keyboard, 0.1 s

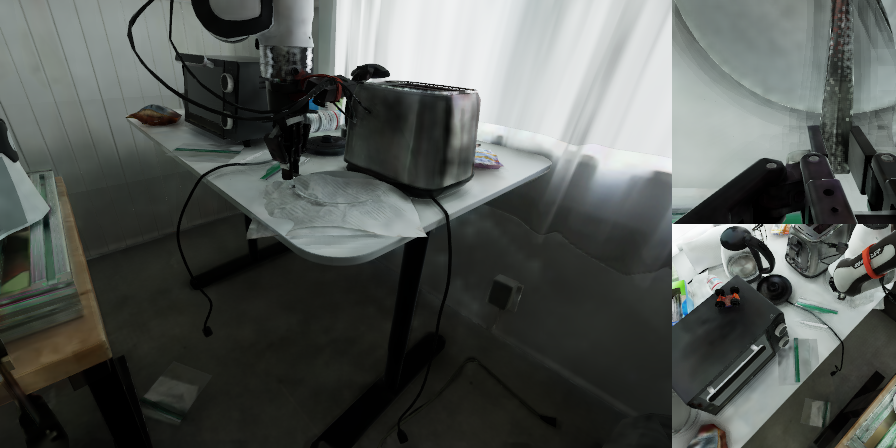R -81 222 607, -1 100 0, -38 0 -93, 19. Camera 250, 2 48 88, 100 -3 0

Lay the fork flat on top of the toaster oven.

> a4 r9 w7 x19
